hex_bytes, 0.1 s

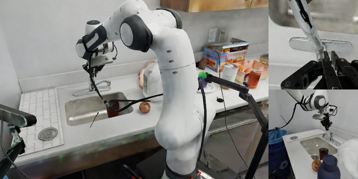R -249 516 1097, -14 95 27, -89 0 -46, 12. Camera 675, 0 49 87, 100 1 0

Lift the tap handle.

7858017E0800800800DDC
